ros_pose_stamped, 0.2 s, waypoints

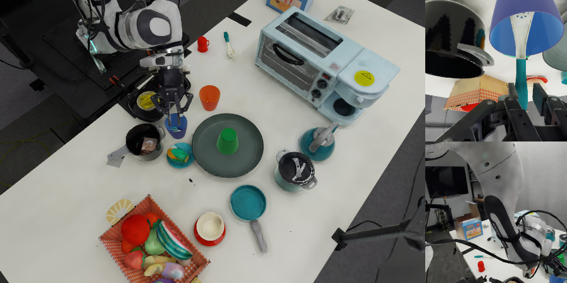R 541 -137 133, 52 -53 -67, 72 70 0, 25. Camera 926 -401 880, -29 35 -89, 76 66 1
pose: {position: {x: 0.5413, y: -0.1372, z: 0.1325}, orientation: {x: 0.354, y: 0.842, z: -0.160, w: 0.376}}
gripper: {position: 0.0253}

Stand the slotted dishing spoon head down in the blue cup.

pose: {position: {x: 0.5413, y: -0.1371, z: 0.1354}, orientation: {x: 0.354, y: 0.842, z: -0.159, w: 0.375}}
gripper: {position: 0.0453}
